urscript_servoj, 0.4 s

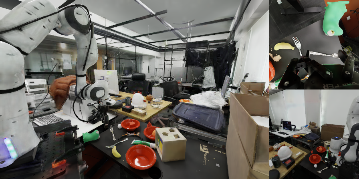R joints 23 38 0 -139 -6 178 32, 407 184 122, -1 0 -100, 9 100 0, 85. Camera 169 -561 548, 56 81 -20, 82 -57 0
servoj([0.4047, 0.6652, -0.0076, -2.4318, -0.1072, 3.1114, 0.5664])
rq_move(8)

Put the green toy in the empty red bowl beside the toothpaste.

servoj([0.5577, 0.6529, -0.0429, -2.5143, -0.0989, 3.1928, 0.6315])
rq_move(9)
